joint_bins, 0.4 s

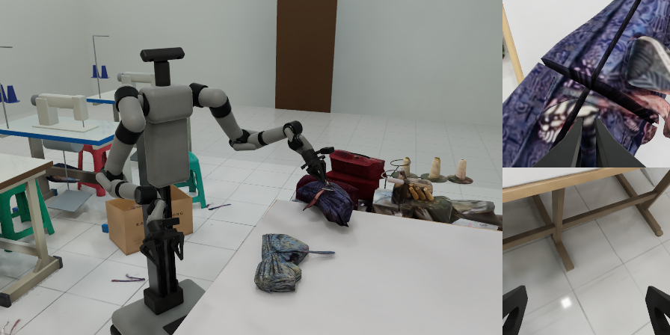R joints 28 23 7 -134 4 51 -2, 486 -280 150, 76 -10 -64, 3 -98 18, 89. L joints 7 35 30 -120 39 73 -3, 521 425 253, 66 7 -75, 14 -99 3, 9. Torso joints 680. Base. Camera 1610 -896 922, -71 61 -34, 65 76 0

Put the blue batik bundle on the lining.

128 128 128 128 128 128 128 252 103 120 93 151 116 116 135 0 128 128 128 128
